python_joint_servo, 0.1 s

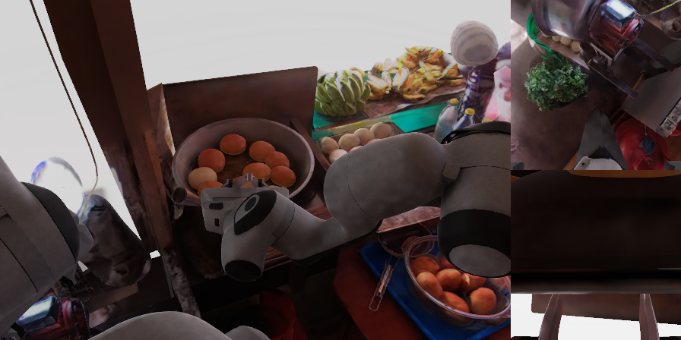R joints 73 30 -21 -110 -96 120 5, 511 151 242, 97 -20 -15, 20 98 -1, 62. L joints 32 -59 15 -153 13 95 35, 154 512 408, 0 -1 -100, 75 -66 0, 78. Camera -242 279 983, 72 -15 -67, -20 -98 0
right.servo_j([1.278, 0.529, -0.365, -1.927, -1.680, 2.089, 0.091])
right.gripper.move(0.062)
left.servo_j([0.556, -1.031, 0.263, -2.676, 0.224, 1.653, 0.605])
left.gripper.move(0.078)

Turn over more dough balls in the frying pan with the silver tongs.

right.servo_j([1.286, 0.517, -0.372, -1.951, -1.734, 2.075, 0.133])
right.gripper.move(0.057)
